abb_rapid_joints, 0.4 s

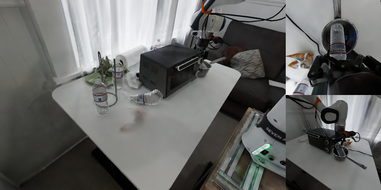R joints -10 35 -29 -105 25 134 -110, 512 -378 104, -2 2 -100, -86 51 3, 88. Camera 135 572 530, 52 -57 -63, -69 -72 7
MoveAbsJ [-10.1,35.2,-28.7,-105.0,24.8,133.8,-110.5], vmax, fine, tool0;
g_MoveTo 88.0;

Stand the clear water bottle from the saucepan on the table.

MoveAbsJ [-10.3,36.6,-28.4,-104.2,25.2,135.5,-110.5], vmax, fine, tool0;
g_MoveTo 87.5;
